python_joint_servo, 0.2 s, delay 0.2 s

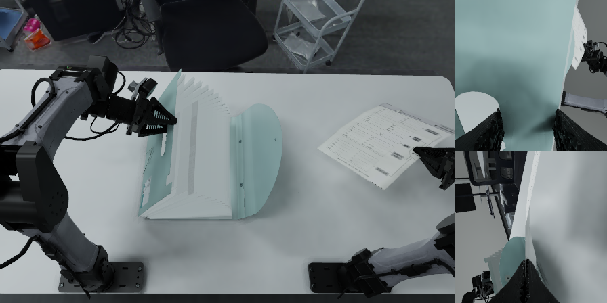R joints -58 98 72 -73 -64 -8, 279 -468 181, 73 53 -44, -38 -23 -90, 1. L joints -3 105 85 -68 62 -4, 336 145 196, -3 -88 -48, 1 -48 88, 42. Camera -33 15 809, 44 -2 -90, 0 -100 2
right.servo_j([-1.015, 1.719, 1.260, -1.269, -1.110, -0.138])
right.gripper.move(0.001)
left.servo_j([-0.045, 1.829, 1.482, -1.179, 1.078, -0.075])
left.gripper.move(0.042)

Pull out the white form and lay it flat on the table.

right.servo_j([-1.118, 1.883, 1.215, -1.459, -1.005, -0.634])
right.gripper.move(0.000)
left.servo_j([-0.045, 1.822, 1.477, -1.173, 1.074, -0.082])
left.gripper.move(0.000)
